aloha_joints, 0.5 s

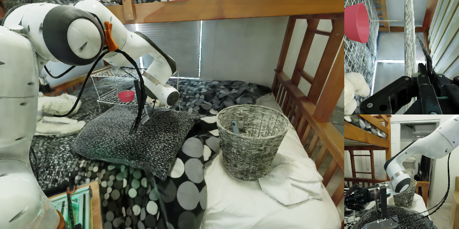R joints 24 22 14 -112 107 114 -50, 449 584 332, -15 99 0, 1 1 100, 6. Camera 247 -357 623, 32 81 -49, 92 -40 -5
[0.412, 0.383, 0.240, -1.950, 1.871, 1.986, -0.868, 0.07]

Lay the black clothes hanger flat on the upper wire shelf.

[0.410, 0.374, 0.240, -1.961, 1.870, 1.984, -0.868, 0.00]
